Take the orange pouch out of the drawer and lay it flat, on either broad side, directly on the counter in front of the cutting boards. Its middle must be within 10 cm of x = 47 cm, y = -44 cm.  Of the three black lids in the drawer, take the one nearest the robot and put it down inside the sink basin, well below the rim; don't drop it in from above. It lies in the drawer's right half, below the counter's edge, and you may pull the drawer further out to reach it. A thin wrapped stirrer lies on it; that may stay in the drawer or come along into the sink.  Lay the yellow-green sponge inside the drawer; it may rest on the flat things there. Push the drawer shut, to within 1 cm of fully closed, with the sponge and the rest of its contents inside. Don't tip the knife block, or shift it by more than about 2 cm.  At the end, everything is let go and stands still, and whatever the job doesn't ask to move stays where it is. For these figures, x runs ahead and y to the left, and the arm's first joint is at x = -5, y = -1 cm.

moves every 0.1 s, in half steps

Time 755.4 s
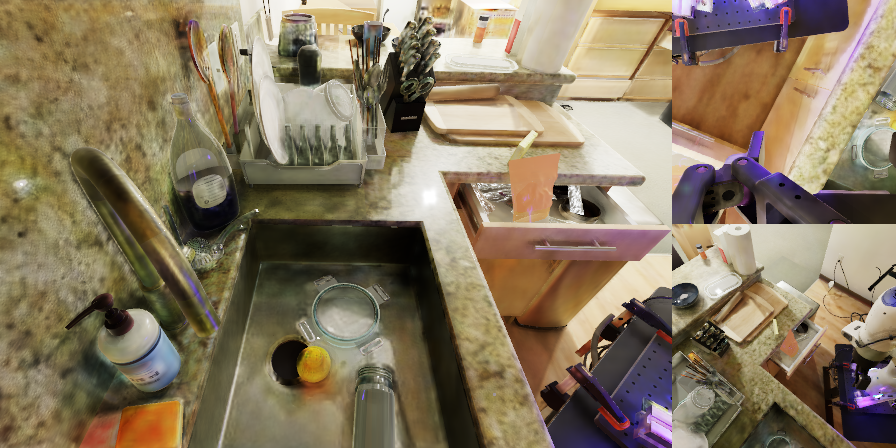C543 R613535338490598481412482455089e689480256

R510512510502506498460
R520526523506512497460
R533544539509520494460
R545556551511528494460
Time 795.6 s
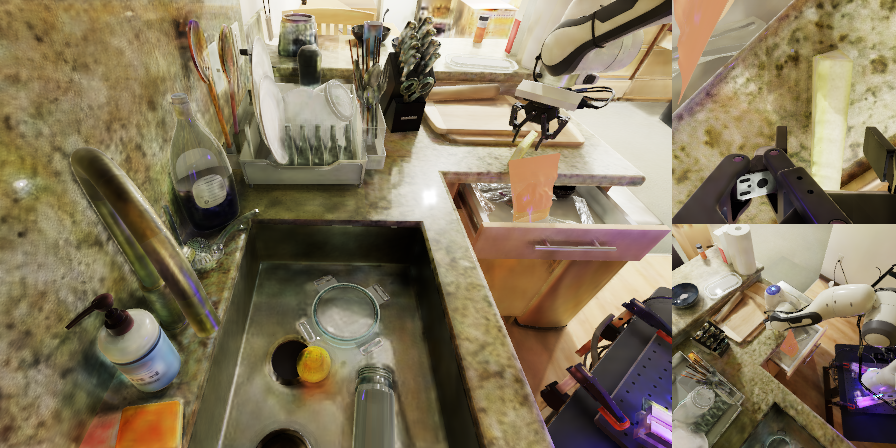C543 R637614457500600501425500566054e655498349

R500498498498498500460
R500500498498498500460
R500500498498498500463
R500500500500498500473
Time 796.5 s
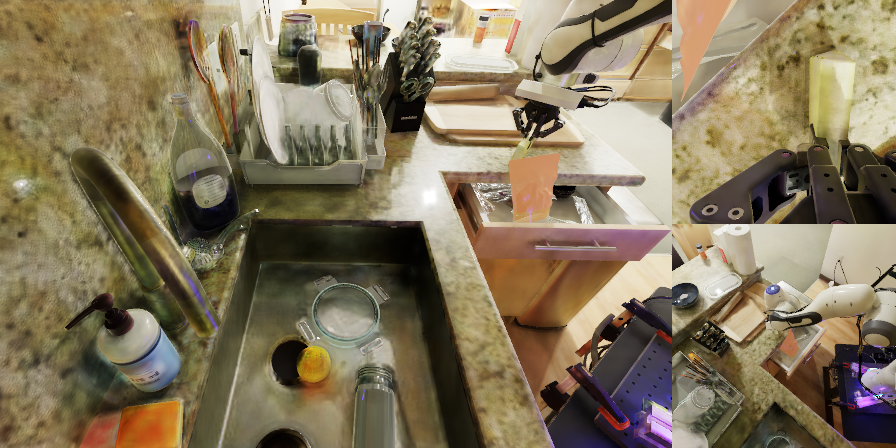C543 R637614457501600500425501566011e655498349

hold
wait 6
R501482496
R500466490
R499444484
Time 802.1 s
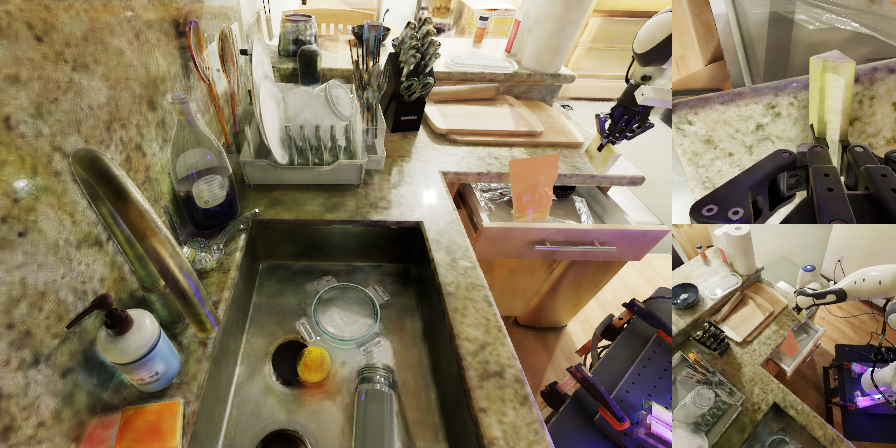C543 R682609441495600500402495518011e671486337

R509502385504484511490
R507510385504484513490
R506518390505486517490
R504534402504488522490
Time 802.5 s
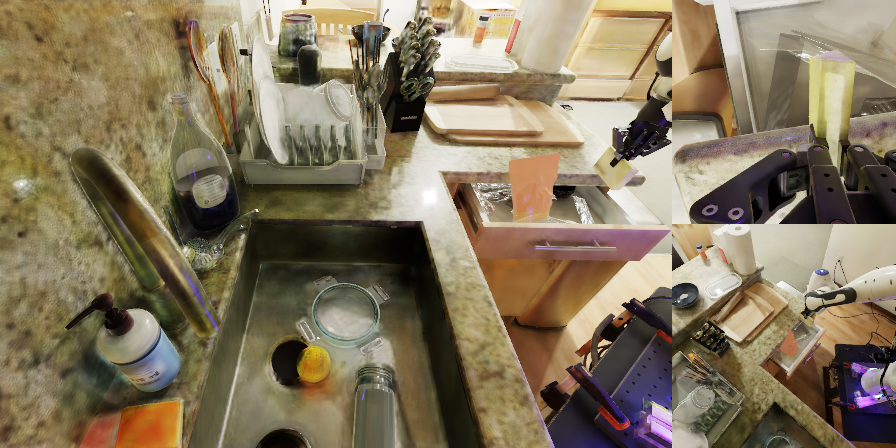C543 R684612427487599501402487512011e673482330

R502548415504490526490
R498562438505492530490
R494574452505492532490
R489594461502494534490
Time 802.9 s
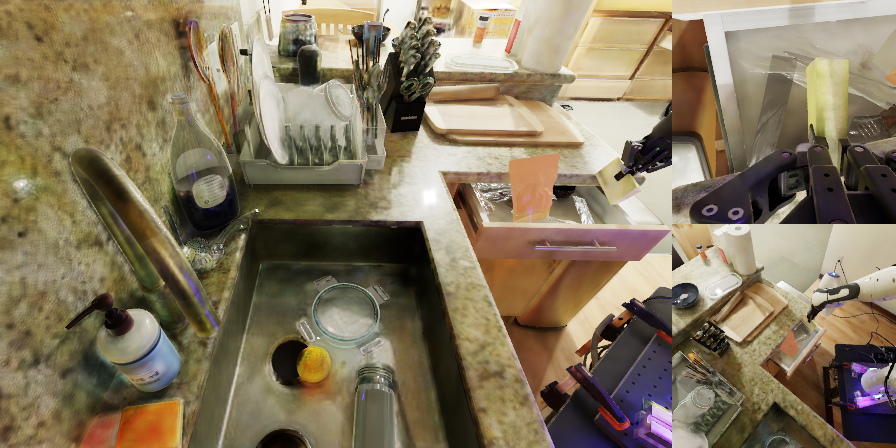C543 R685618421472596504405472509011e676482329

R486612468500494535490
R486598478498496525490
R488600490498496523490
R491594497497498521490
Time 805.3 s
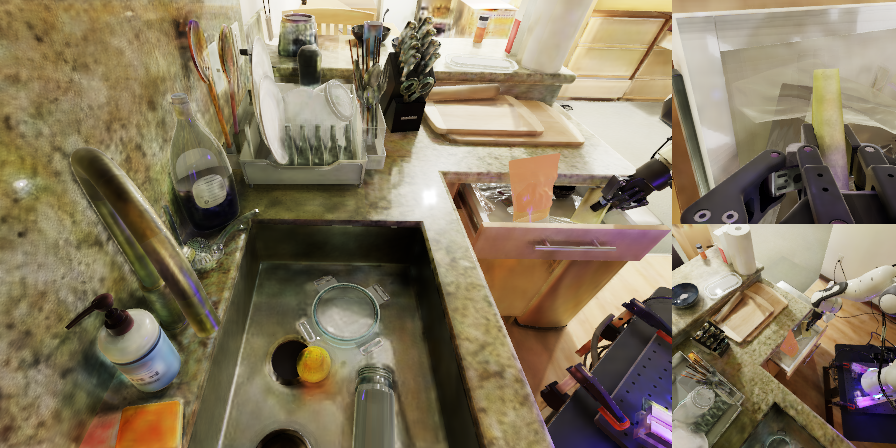C543 R682643419449586504415448508027e690497343

R492510501501498504531
R495500505500498502521
R499494504502498500511
R502490502
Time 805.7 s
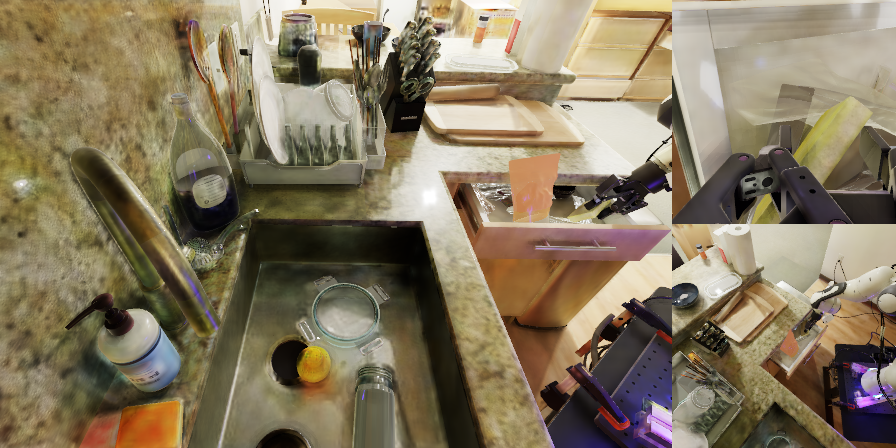C543 R681644420447585504415447507054e691498344

R502494498
R503494495
R503494495
R501494496
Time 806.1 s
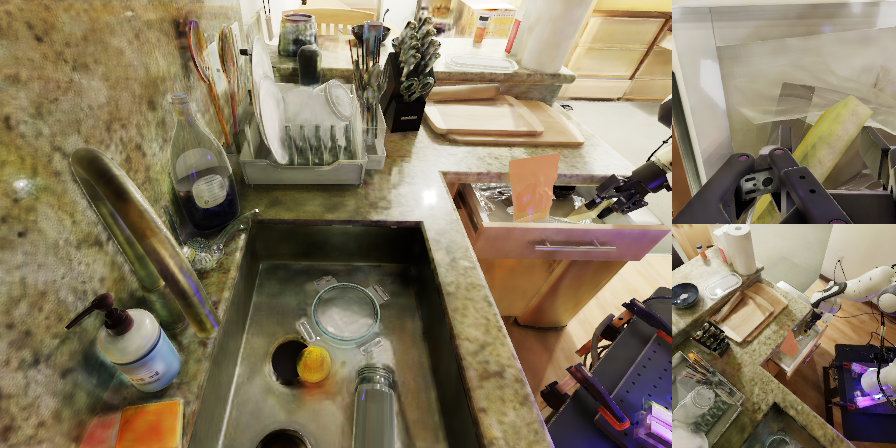C543 R681644420447585504415447506054e691498344

R501494496
R499494496
R499494496
R499496496
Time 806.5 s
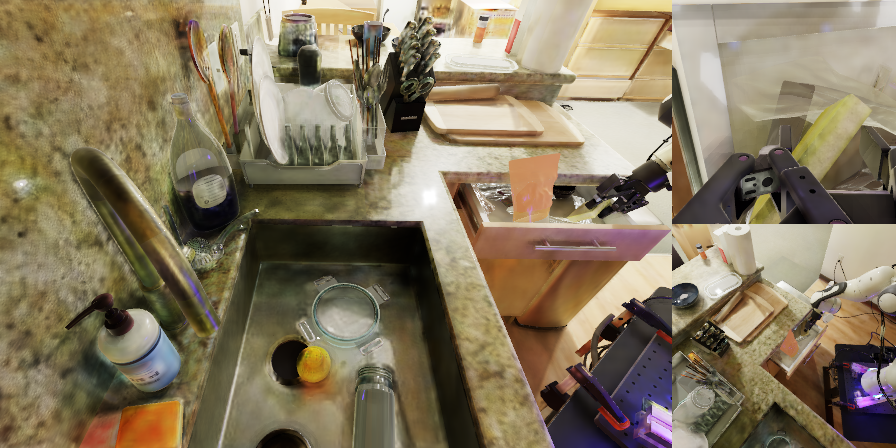C543 R681643420448585505415448506054e691498344

R499498494
R509482492
R519466491
R527440491496506499500
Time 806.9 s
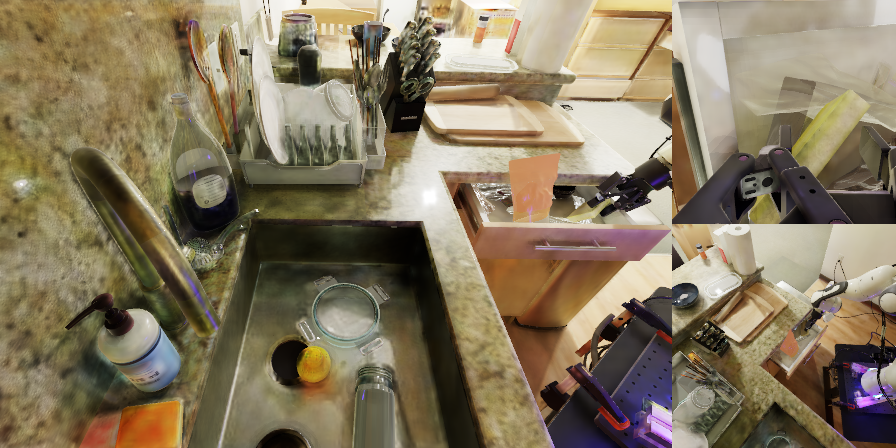C543 R683641421449586505415448505054e691497343

R529420491494510499500
R521406490491518497500
R512400488489524494500
R498398488485532492500
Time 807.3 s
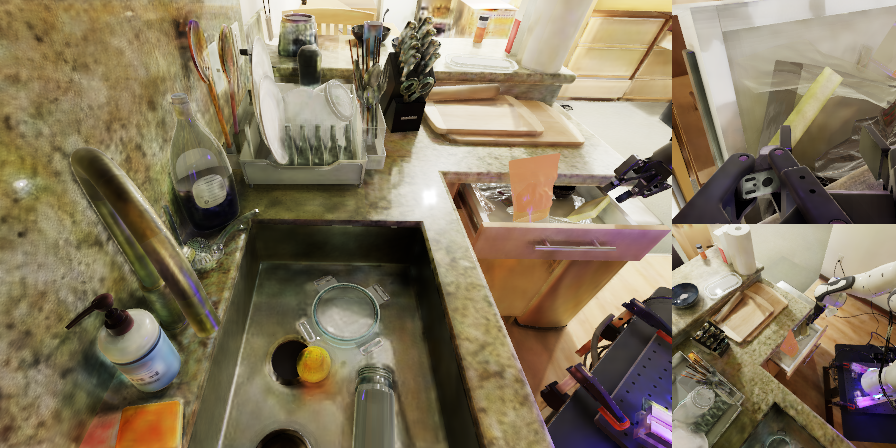C543 R687629422451587508414451514054e688490336

R486398488482536489500
R478400490482538489500
R474402490482540487500
R468406491481544485500
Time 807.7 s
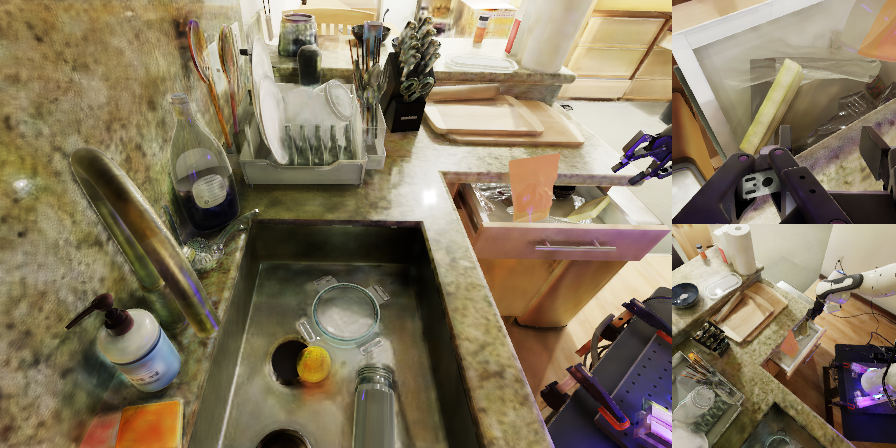C543 R685614423459591510416458534054e680482328

R464410494483548485500
R455420498483550483500
R448430503483552483500
R438446506483552483500
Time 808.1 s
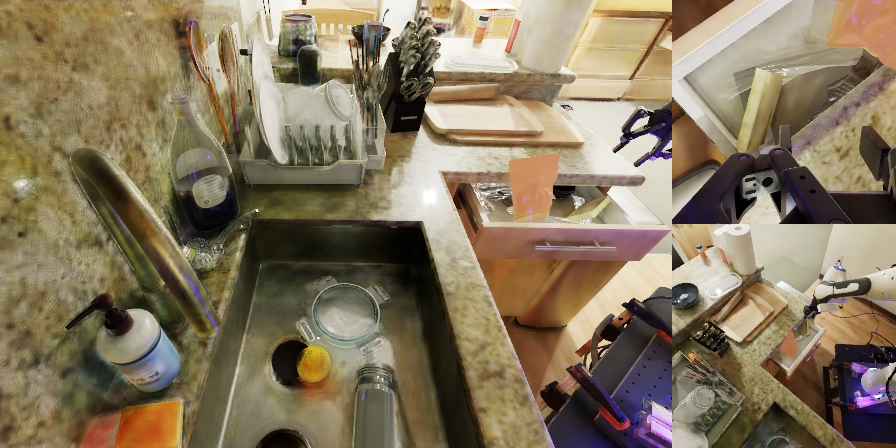C543 R678602424470595511423469556054e673476320

R431456510485552482500
R425472511485552482500
R419482514485552482500
R415492514485550484500
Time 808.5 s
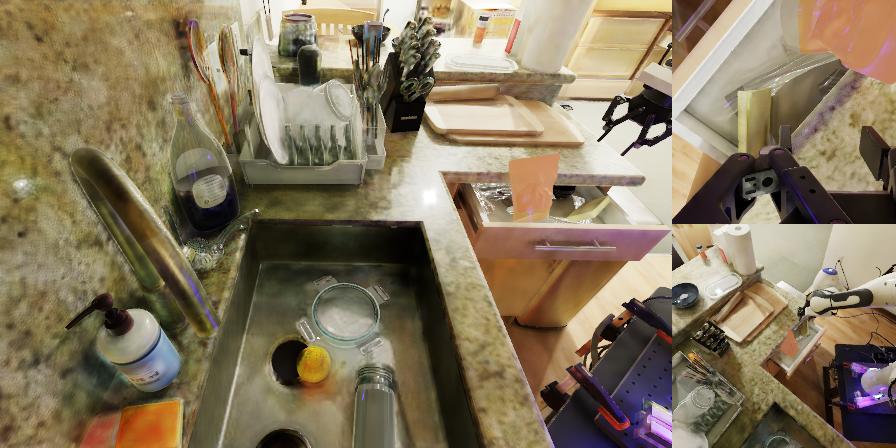C543 R667597425482598509437481576054e668475316

R412498519487548484500
R411502523487546486500
R413502527488544488500
R436504527490532491500
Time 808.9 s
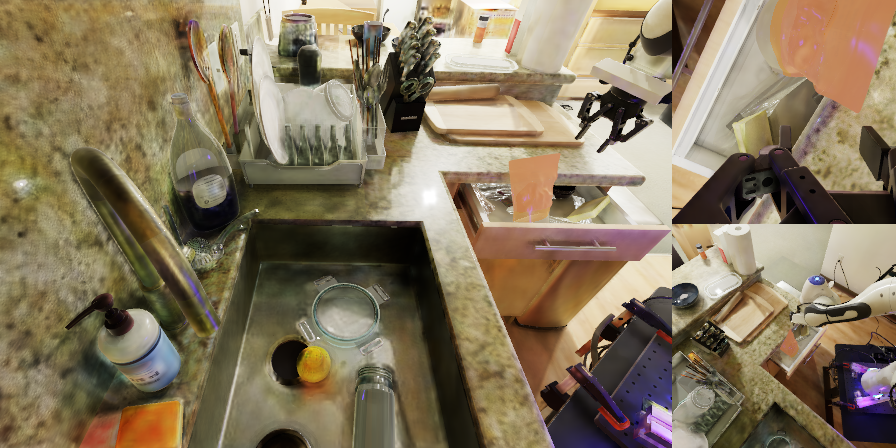C543 R653596426492599508454489588054e664475316

R445510525489528494500
R453512524487526494500
R455512522487526494500
R455510522487522494500
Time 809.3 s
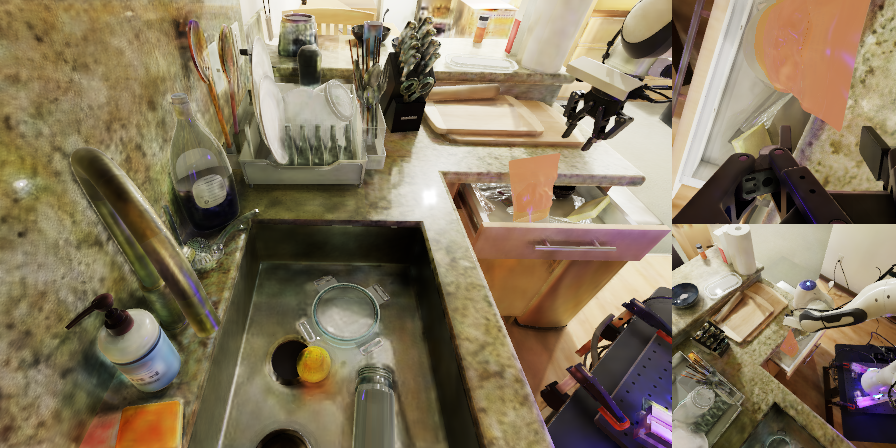C543 R647596428496600506464493593054e662476319

R467510518489516496500
R472508517489514496500
R476508514489512496500
R476508514491512495500
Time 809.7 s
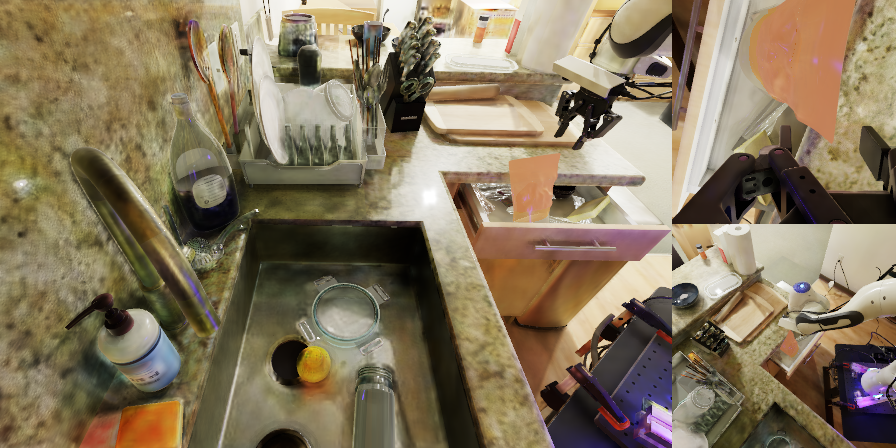C543 R643596429498600504470496595054e661477321

R474508515491512497500
R474510513491512497500
R474510513489512496500
R480510512491510497500
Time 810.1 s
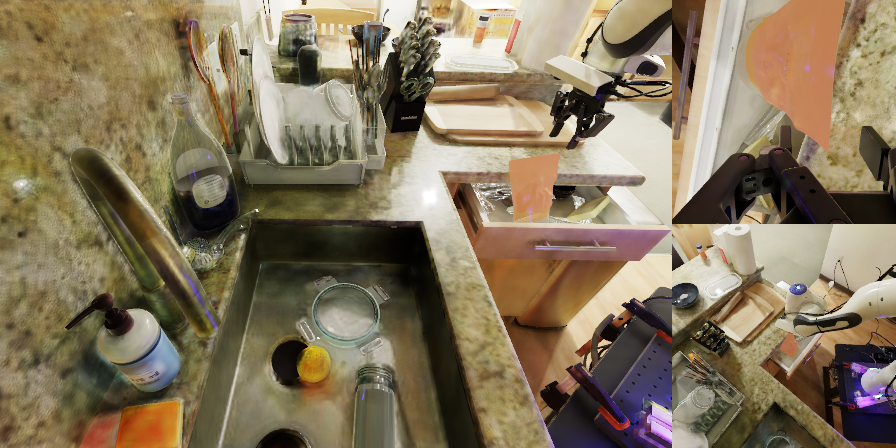C543 R641596430499600503474497596054e660477322

R484508511491506497500
R490508510492504499500
R493508509492504499500
R493508507494504499500
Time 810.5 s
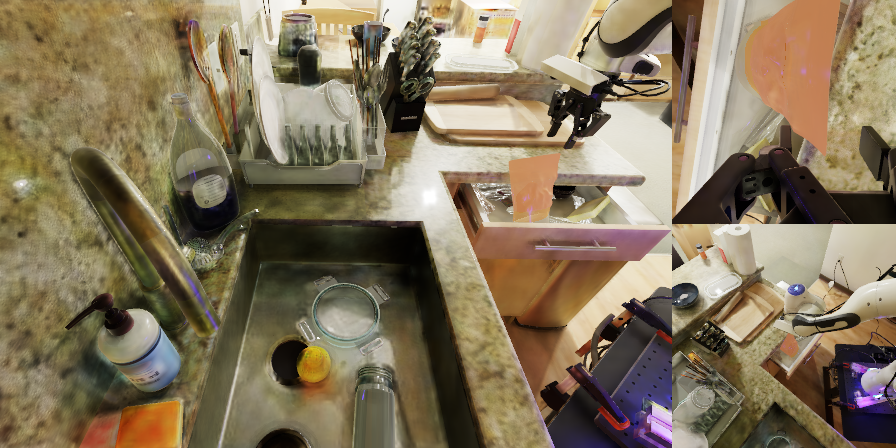C543 R639596430500600502475498597054e660478323

R493508507494504499500
R495508507494502499500
R497506507
R499502506
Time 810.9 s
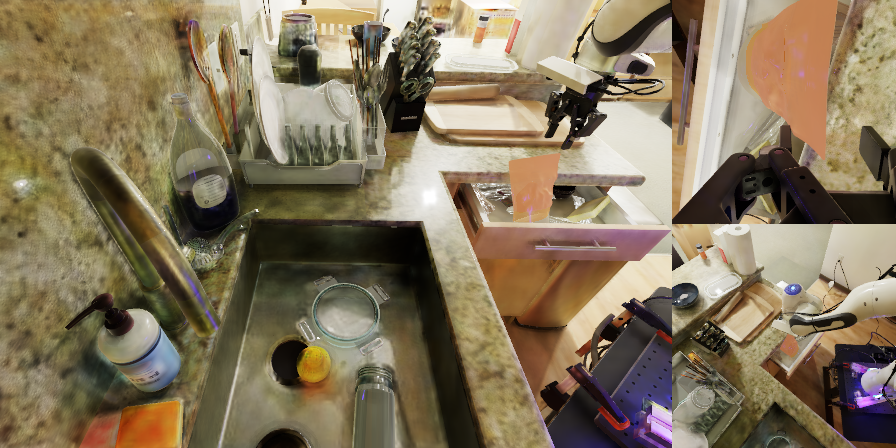C543 R639597431500600499476501597054e659479325

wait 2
R499498496
R499498496
R499498496
R501498496
R501498496
R501498496
R501498496
R501498496
R501498496
R501498496
R501498496
R501498496
R501500496
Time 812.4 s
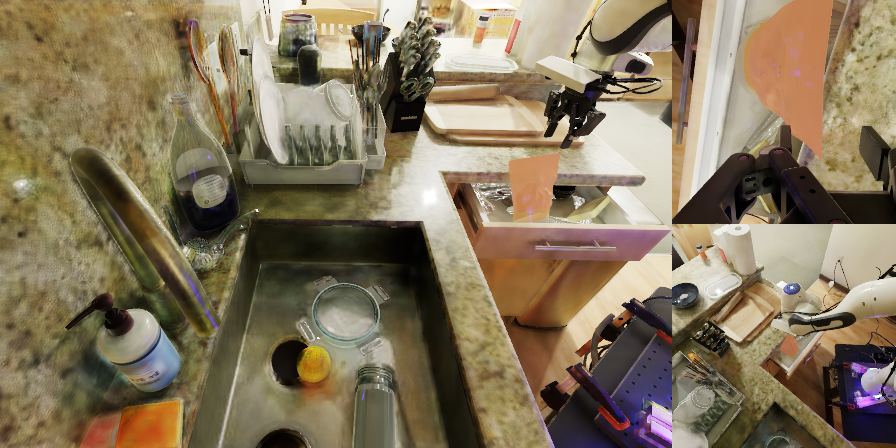C543 R639597432500600499476501597054e659479326

R499500496
hold
hold
hold
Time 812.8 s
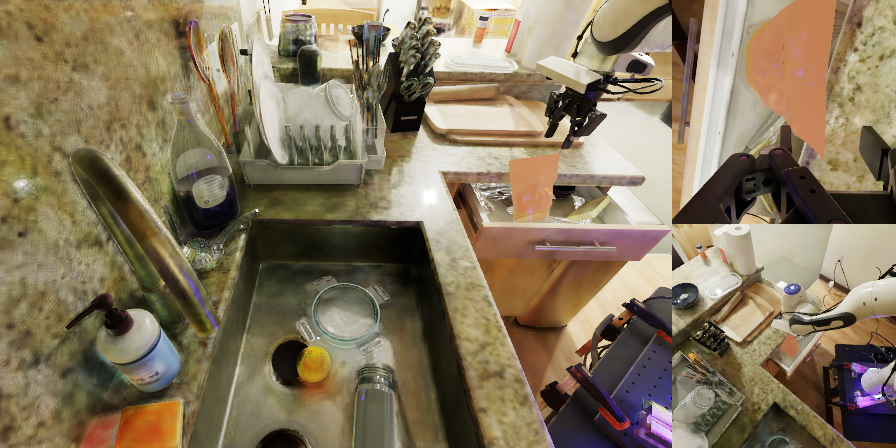C543 R639597431500600499476501597054e659479326

hold
hold
R494514499500500500522
R489528496500502500522
R485542496502502500519
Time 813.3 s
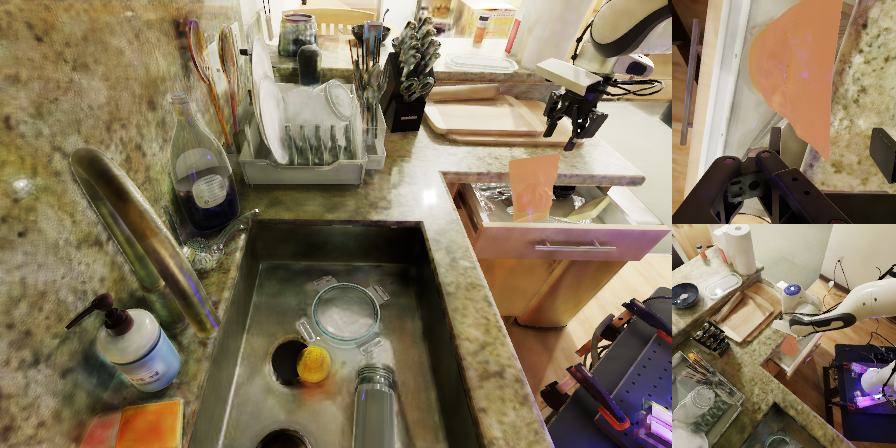C543 R638599430501600498476502597072e659479326

R480552499502502500509
R476560504
R477562508
R484548511
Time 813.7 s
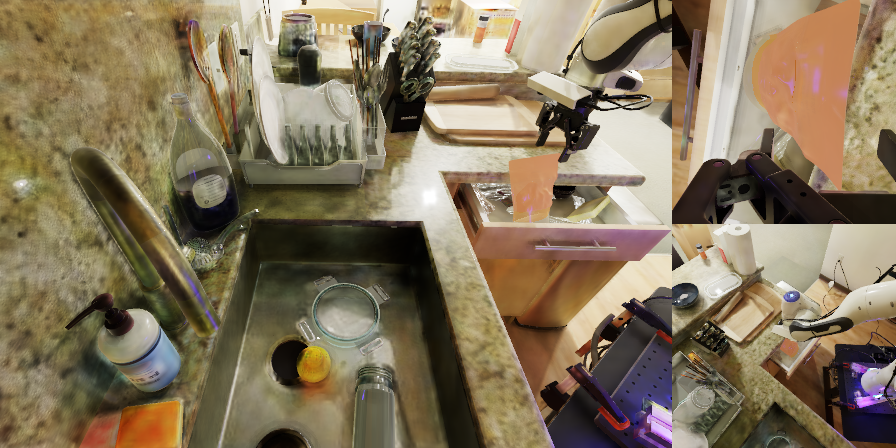C543 R636605428500600497476503597076e658480328

R486544513
R488538514
R488538514
R490534514
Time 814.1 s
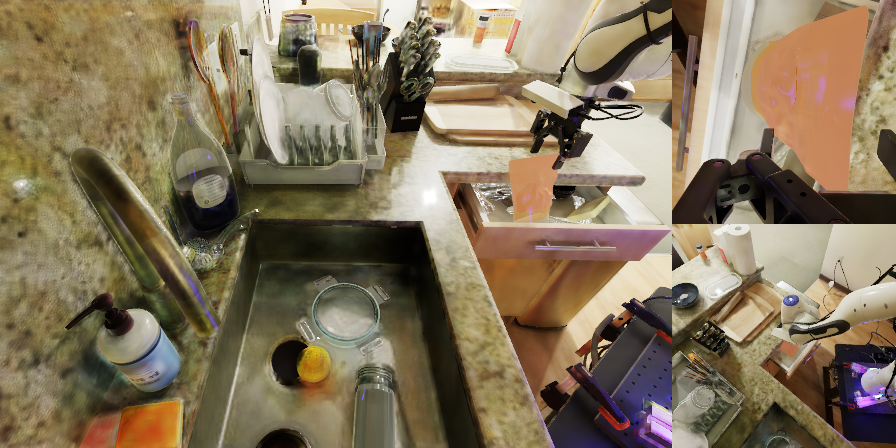C543 R634609427500600497477503597076e658481329

R490532514
R490530514
R490530514
R492530514
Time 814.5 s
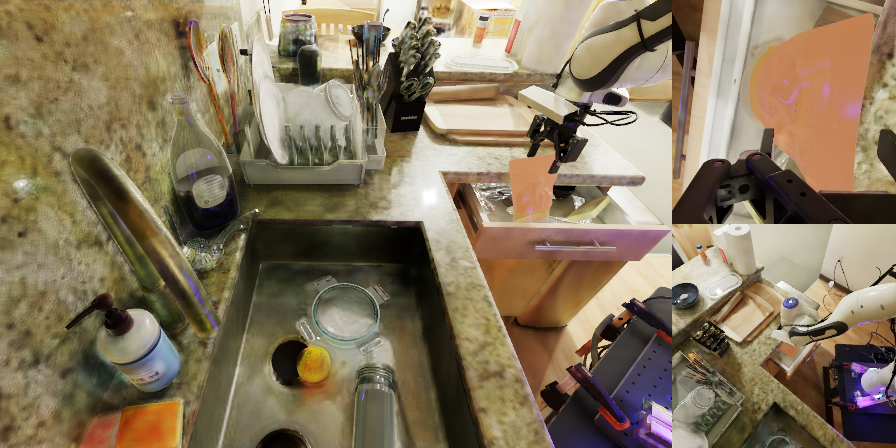C543 R633612427500600497477503597076e657482331

R494528513
R496522515
R497518517
R499514516
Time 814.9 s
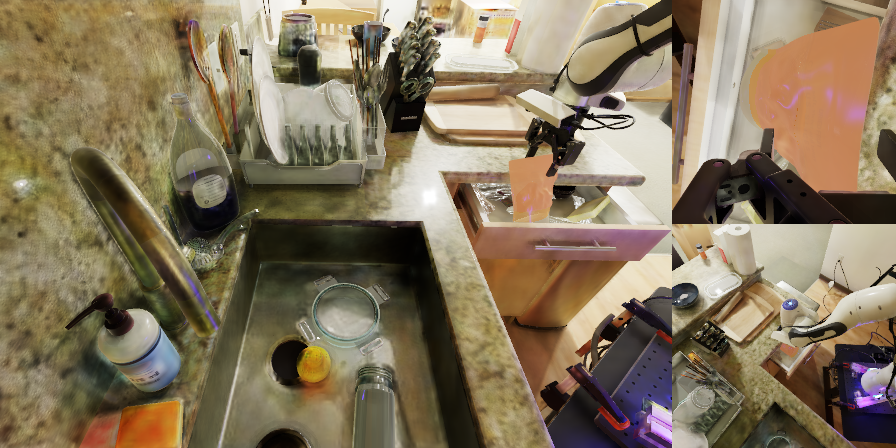C543 R632614426500600497477503597076e657483332

R499512516
R499512516
R499512516
R498512514
R500510510
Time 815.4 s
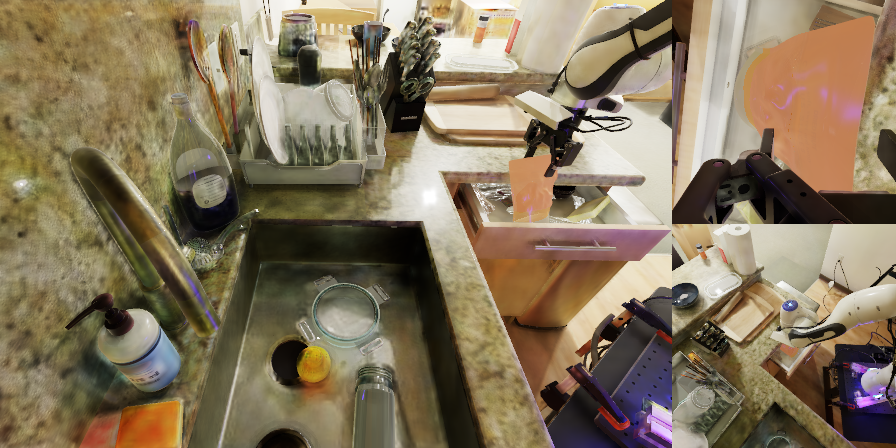C543 R632615428500600499477501597076e657483332

R499504508
R499500506
R499496506
R499496504
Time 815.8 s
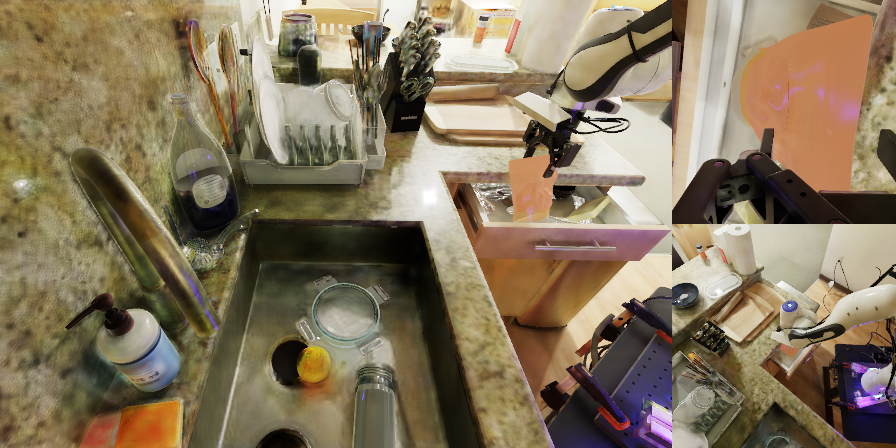C543 R632615428501600500477501597076e656484333

hold
hold
hold
hold
R500500498500502500460
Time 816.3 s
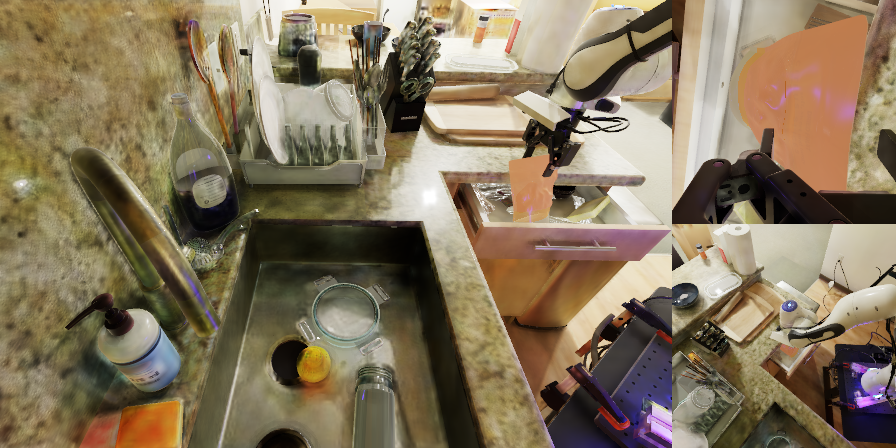C543 R632615429501600500477500597074e656484333

R500500498500502500460
R500500498500502500460
R502500498500500500460
R502500498500500500460
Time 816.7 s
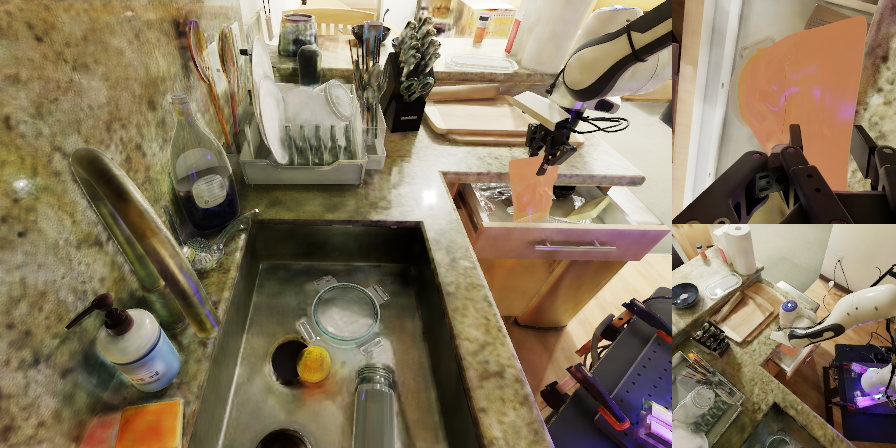C543 R632615429501600500478500597036e656484333

R502500498500500500460
R500500498500500500470
R500500498500500500481
R500500498500500500491
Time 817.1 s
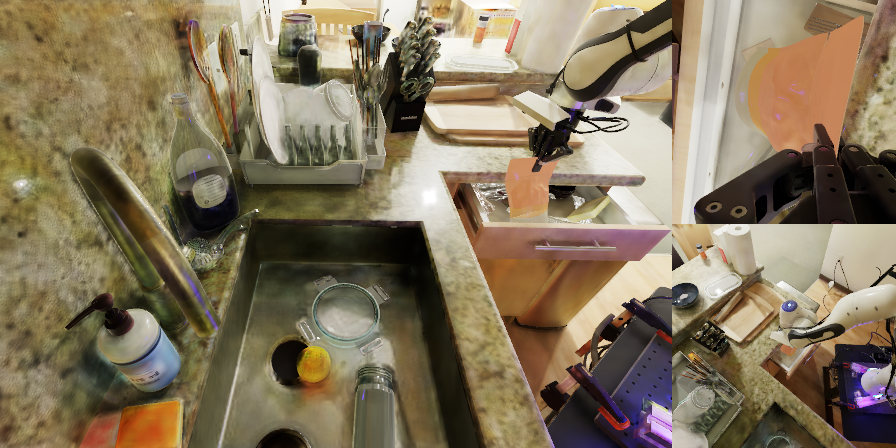C543 R632615429501600500478500597004e656484333

hold
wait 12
R503498483
R507494470
R510492454
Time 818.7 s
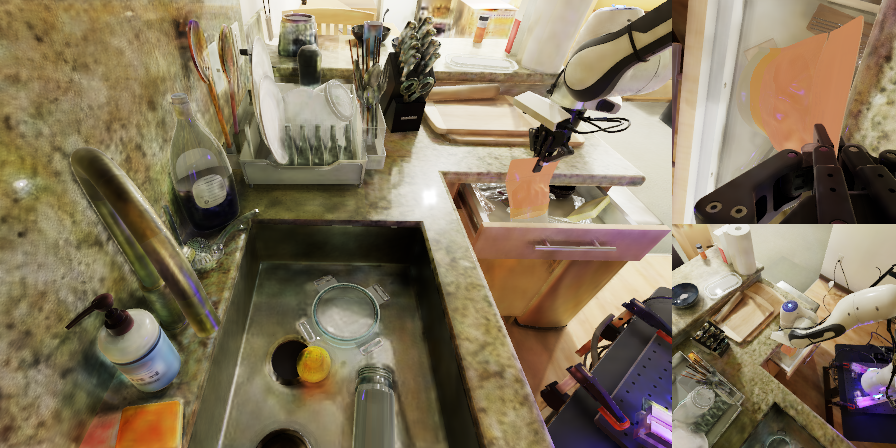C543 R632615427501600499478501597004e656483332

R513492443
R514490439
R516490436
R512474441
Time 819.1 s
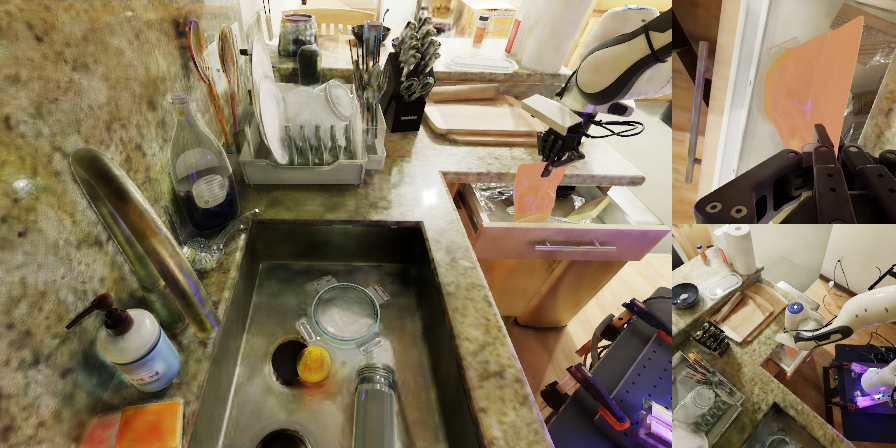C543 R634614420502600499477502597004e657480327

R511458447
R506434464
R503414479
R500400488
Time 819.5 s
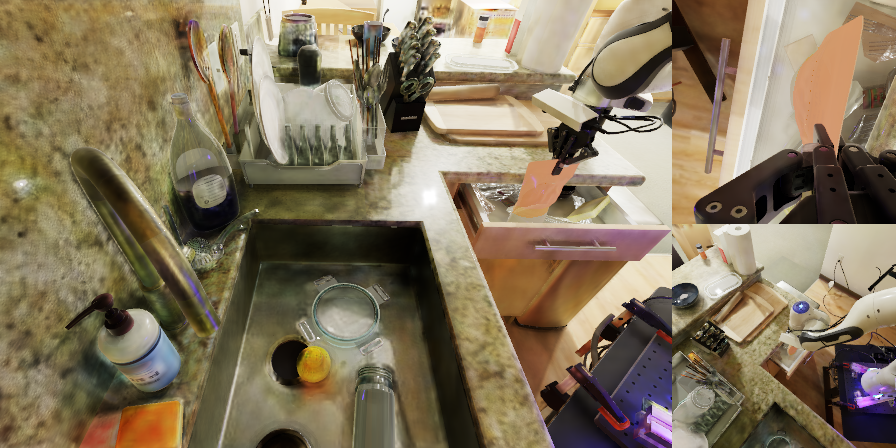C543 R636607416502600500478501597004e658476319

R498394490
R497394494
R496394499
R495394507
